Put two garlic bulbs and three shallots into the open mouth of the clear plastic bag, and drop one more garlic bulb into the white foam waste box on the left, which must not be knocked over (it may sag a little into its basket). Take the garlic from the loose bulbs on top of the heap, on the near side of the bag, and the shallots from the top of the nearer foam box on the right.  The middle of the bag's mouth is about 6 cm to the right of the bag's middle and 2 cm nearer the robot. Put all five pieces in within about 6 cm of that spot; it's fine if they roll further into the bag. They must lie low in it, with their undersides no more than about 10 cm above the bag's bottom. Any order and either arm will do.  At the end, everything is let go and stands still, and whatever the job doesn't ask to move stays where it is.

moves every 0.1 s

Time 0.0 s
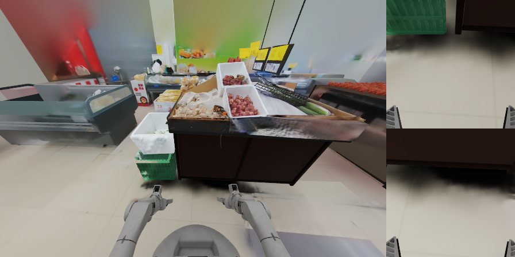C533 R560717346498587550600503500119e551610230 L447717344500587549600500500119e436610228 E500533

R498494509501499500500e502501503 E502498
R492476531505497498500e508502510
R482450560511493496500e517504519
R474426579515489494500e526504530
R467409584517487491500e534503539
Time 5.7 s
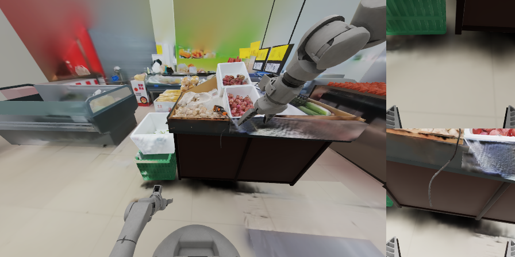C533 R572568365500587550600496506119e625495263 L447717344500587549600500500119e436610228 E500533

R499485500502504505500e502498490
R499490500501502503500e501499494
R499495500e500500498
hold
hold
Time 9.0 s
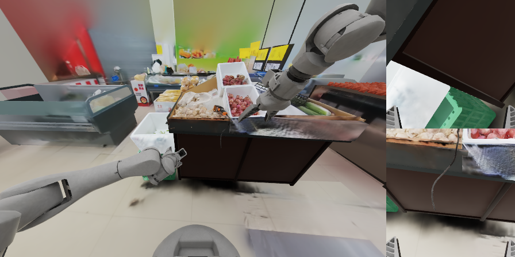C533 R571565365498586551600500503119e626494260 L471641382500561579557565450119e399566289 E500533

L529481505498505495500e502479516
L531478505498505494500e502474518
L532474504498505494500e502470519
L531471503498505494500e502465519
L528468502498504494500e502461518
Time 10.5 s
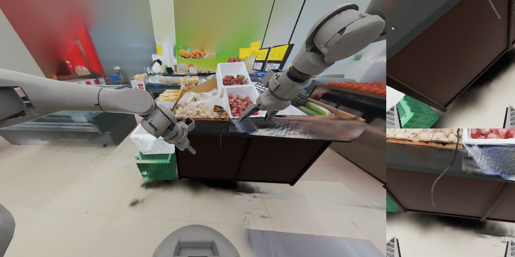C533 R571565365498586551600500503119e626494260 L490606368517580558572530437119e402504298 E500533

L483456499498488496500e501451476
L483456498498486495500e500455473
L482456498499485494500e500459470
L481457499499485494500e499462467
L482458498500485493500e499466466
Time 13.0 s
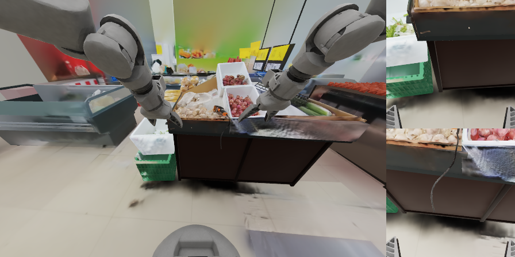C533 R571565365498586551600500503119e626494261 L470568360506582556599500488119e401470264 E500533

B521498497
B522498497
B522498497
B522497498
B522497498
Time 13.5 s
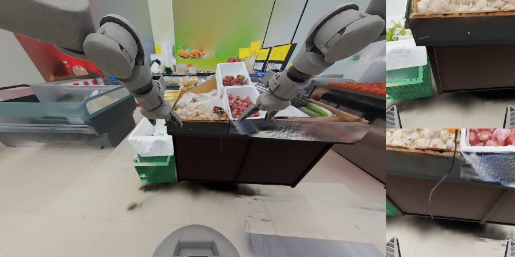C533 R571563365499586551600500502119e625493260 L470567361507582556599500487119e400469265 E500533

B522497498
B522497497
B522497497
B522497498
B522497498
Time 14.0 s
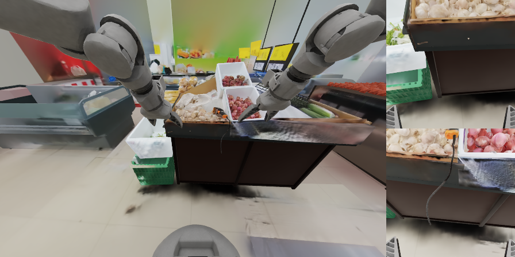C532 R574562369498586551600500503119e628492265 L473566364506582556599500488119e403468267 E500533

B522497498
B522497497
B522497497
B522497497
B522497498
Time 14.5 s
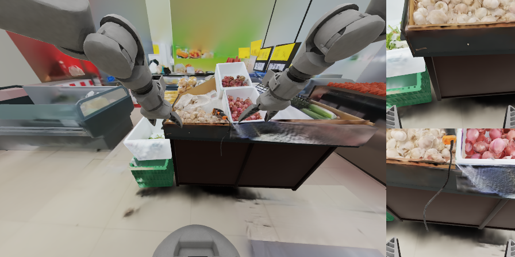C533 R572564366498586551600500504119e627494262 L471568360506582556599500489119e402470263 E500533

B522497498
B522497497
B522497497
B522497497
B522497498
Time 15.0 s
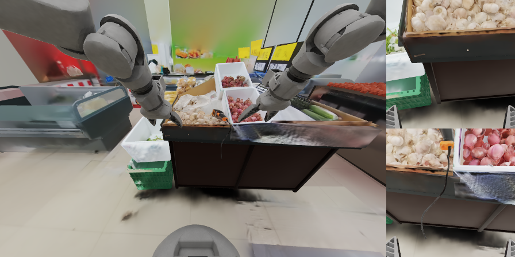C532 R571565365498586551600500504119e626494261 L470569359506582556599500489119e401471262 E500533

B522497498
B522497498
B522497497
B522497497
B522497497
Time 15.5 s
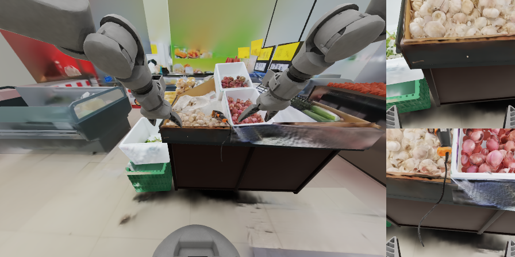C533 R569561361498586551600500503119e623491257 L468565357507582556599500488119e399467261 E500533

B522497498
B522497498
B522497498
B522497497
B522497497
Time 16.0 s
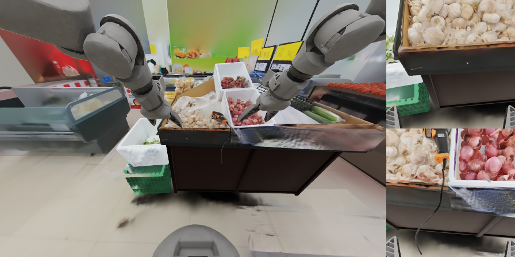C532 R573562367498586551600500503119e627492263 L472566362506582556599500488119e402468266 E500533

B522497497
B522497498
B522497498
B522497498
B522497498
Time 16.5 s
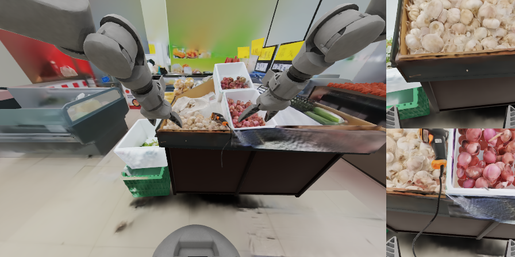C532 R574563367498586551600500503119e628493263 L473567362507582556599500488119e403469266 E500533

B522497497
B522497497
B522497497
B522497498
B522497498
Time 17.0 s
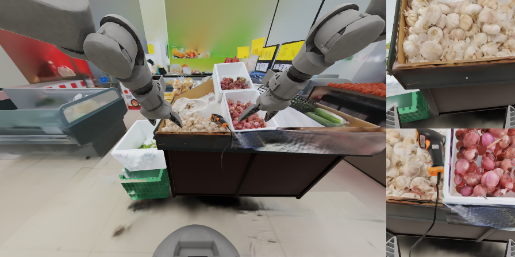C532 R572563368498586551600500503119e627492264 L471566363506582556599500488119e402469266 E500533

B522497498
B522497497
B522497497
B522497497
B522497498
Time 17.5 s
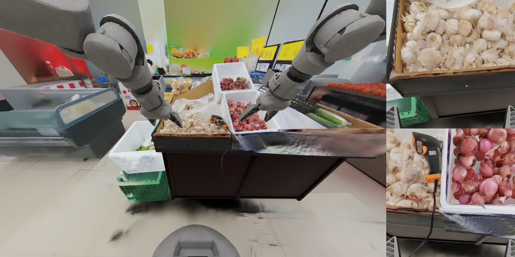C532 R573564371499586551600500502119e627493266 L472567367507582556599500488119e402470270 E500533

B522497498
B522497497
B522497497
B522497497
B522497498
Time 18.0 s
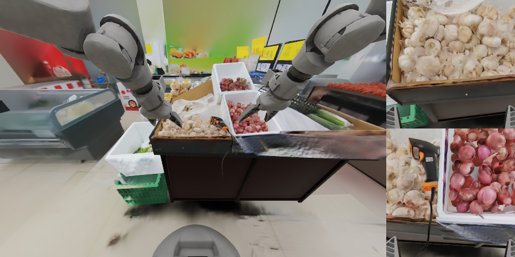C532 R571564366498586551600500503119e625494262 L470568361506582556599500488119e400470264 E500533

B522497498
B522497498
B522497497
B522497497
B522497498
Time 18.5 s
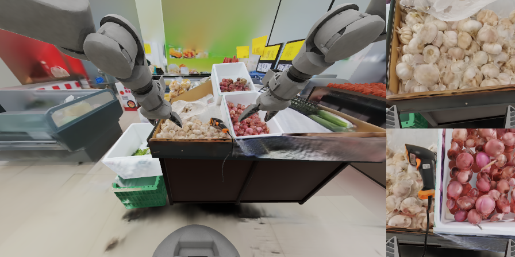C532 R572566363499586551600500503119e626496259 L471570359507582556599500488119e401472263 E500533

B522497498
B522497498
B522497497
B522497497
B522497497
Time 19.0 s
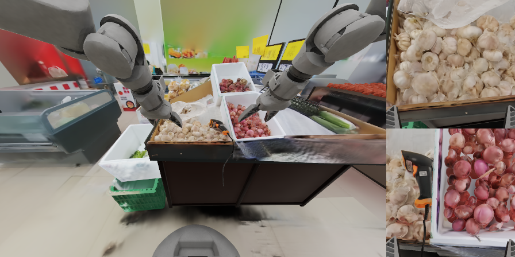C532 R571565370498586551600500504119e626494266 L470568364506582556599500489119e401470267 E500533

B522497498
B522497498
B522497498
B522497497
B522497497
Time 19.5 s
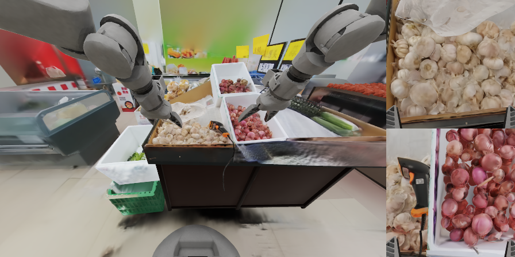C532 R572563366498586551600500503119e627493262 L471567361506582556599500488119e402469265 E500533

B522497497
B517498498
B512498499
B507498499
hold
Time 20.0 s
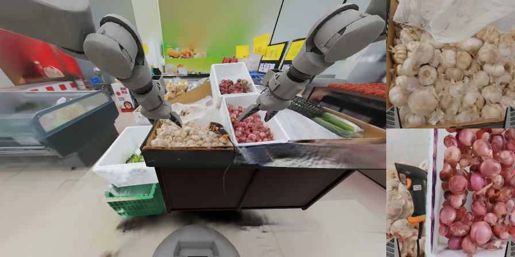C532 R573564367498586551600500504119e628493263 L472568362506582556599500489119e404470265 E500533

hold
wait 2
L501502504e502500504
L505507514498499499500e508500516
L511514527496499499500e517500532
L520525534494499498500e525504546
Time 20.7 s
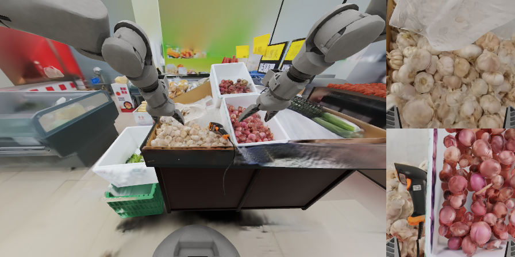C532 R573564367498586551600500504119e628493263 L476569370507583555600498490119e408471273 E500533

L530537535493499497500e530511555
L539545533492500496500e533519559
L546550529492501495500e533525557
L547550520492501495500e531529550
L541543513493501495500e526527539
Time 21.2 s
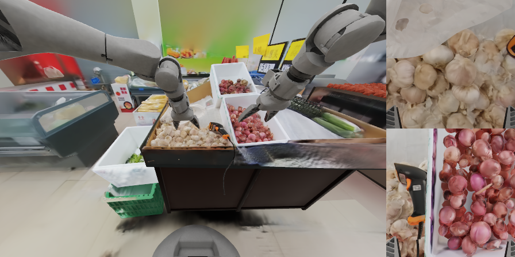C532 R573564367498586551600500504119e628493263 L496587385514588546599489490119e422479297 E500533

L526530506495501497500e516519524
L511515501e507509511
L503506499
hold
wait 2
L502506502500500500495
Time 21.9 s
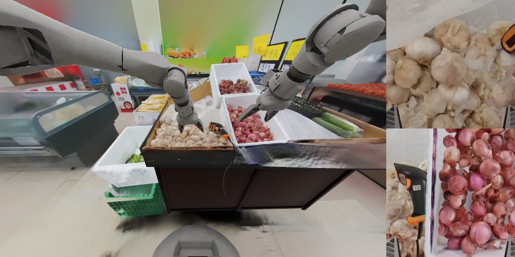C532 R573564367498586551600500504119e628493263 L501593386516589543599487491118e426483302 E500533

L504511505500500500495
L504513507500500500492
L503514508500500500492
L503514508500500500492
L502515507500499500492
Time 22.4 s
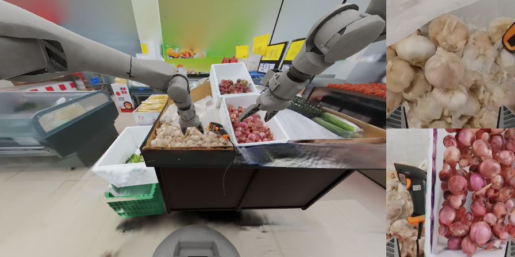C532 R573564367498586551600500504119e628493263 L503598389516589542599487490105e428486305 E500533

L502515507500499500492
L502513506500500500492
L501513506500500500492
L501514507500500500492
L501515507500500500492
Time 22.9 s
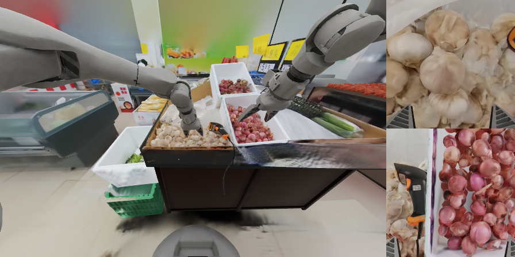C532 R573564367498586551600500504119e628493263 L505605392517589542599486490087e431490309 E500533

L500512506500499500492
L500511505500499500492
L500511506501500500494
L500511506
L500509505
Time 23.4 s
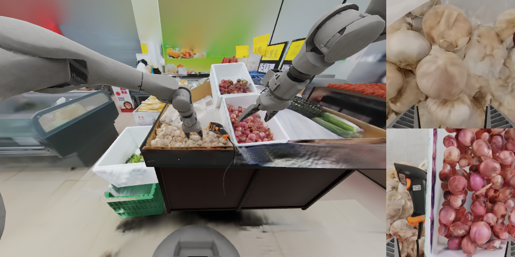C532 R573564367498586551600500504119e628493263 L506610394517589542598486490076e433493311 E500533

L500507504
L499506504e499509504
L499504503500499501495e498508503
L497503501500499501495
L497502500500500500492
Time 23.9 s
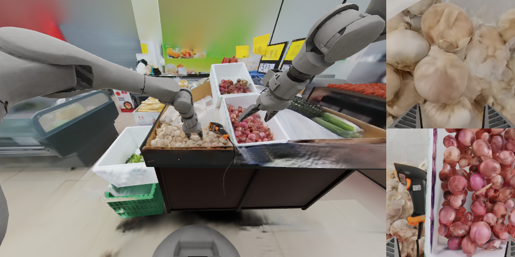C532 R573564367498586551600500504119e628493263 L506612395516589543599486491070e433495312 E500533

L498501500500500500492
L499501500500500500492
L499501500500500500492
L499500500500500500492
L500500500500500500492
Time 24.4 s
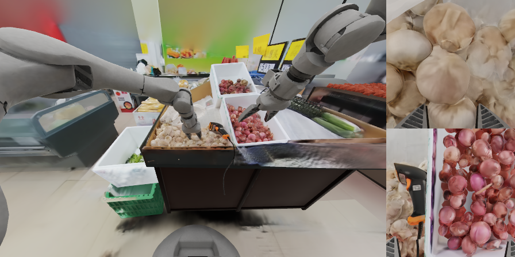C532 R573564367498586551600500504119e628493263 L505612395516589543599486491055e433495312 E500533

L500500500500500500492
L500500500500500500492
L501500500500500500495
L501500500500500500506
L500497500
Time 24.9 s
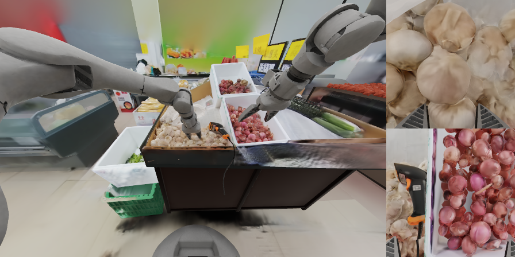C532 R573564367498586551600500504119e628493263 L505612395516589543599487491054e433495312 E500533

L500494500
L500489500
L500485500
L499488500
L499487501
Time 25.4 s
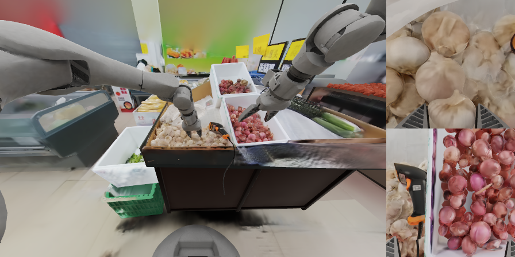C532 R573564367498586551600500504119e628493263 L506607395517589543599487490054e432493311 E500533

L498485501501499501500
L498483501
L499483500502499501500
L499483501
L500483501502499500500
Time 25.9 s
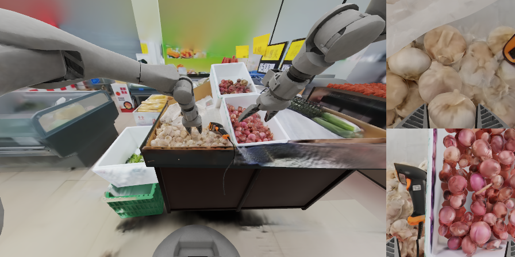C532 R573564367498586551600500504119e628493263 L506601395515588545599488490054e432490309 E500533

L499485501
L499485501501498500500
L499484501502498501500
L499484501
L500483500502499500500
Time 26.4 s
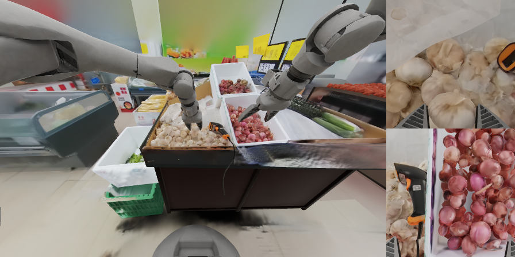C532 R573564367498586551600500504119e628493263 L506593395514587548599490491054e432486307 E500533

L499483500
L499483501502498501500e504487492
L499485501e506487493
L500485501
L499485501502499501500
